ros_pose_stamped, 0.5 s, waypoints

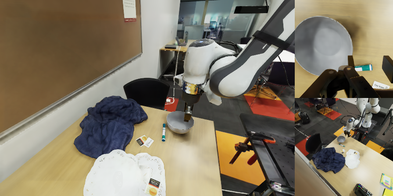R 476 -125 201, -3 -14 -99, -1 99 -14, 46. Camera 513 365 604, 27 -79 -55, -95 -32 -1
pose: {position: {x: 0.4762, y: -0.1245, z: 0.2008}, orientation: {x: 0.005, y: -0.997, z: 0.070, w: 0.015}}
gripper: {position: 0.0461}

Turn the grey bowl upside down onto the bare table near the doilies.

pose: {position: {x: 0.5000, y: -0.1543, z: 0.1113}, orientation: {x: 0.006, y: -0.996, z: 0.089, w: 0.001}}
